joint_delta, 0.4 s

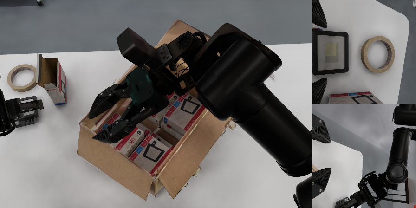R joints -50 -24 39 -104 -18 55 73, 423 78 277, -20 83 -52, 98 14 -15, 50. L joints -59 39 -61 -59 91 44 31, 633 336 25, 50 6 -86, 12 -99 0, 94. Camera 156 -13 838, 48 -7 -88, -14 -99 0

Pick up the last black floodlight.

R500500500500500500500499 L493480489540481492473499
